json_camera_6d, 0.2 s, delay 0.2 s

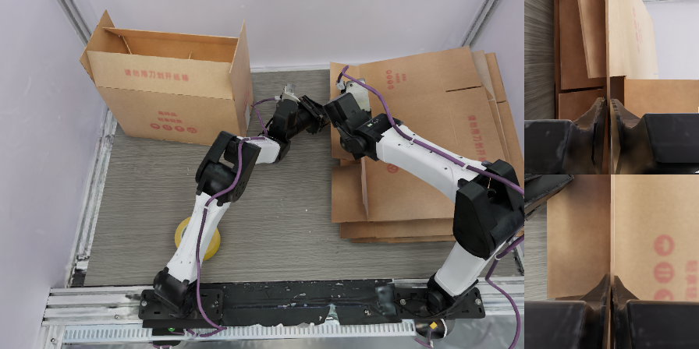R 252 -101 961, 28 -33 90, 94 -10 -33, 3. L 212 -182 1093, 75 -51 41, 14 -49 -86, 3. Camera 963, -5 -47 -88
{"right": {"position": [0.252, -0.101, 0.961], "rotation": [-0.202, -0.940, -0.276, 0.937, -0.103, -0.333], "gripper": 0.003}, "left": {"position": [0.212, -0.182, 1.093], "rotation": [-0.643, -0.706, 0.297, 0.138, -0.488, -0.862], "gripper": 0.003}}

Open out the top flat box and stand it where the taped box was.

{"right": {"position": [0.237, -0.173, 0.911], "rotation": [0.117, -0.924, -0.364, 0.993, 0.109, 0.041], "gripper": 0.000}, "left": {"position": [0.216, -0.165, 1.095], "rotation": [-0.617, -0.759, 0.207, 0.261, -0.446, -0.856], "gripper": 0.000}}
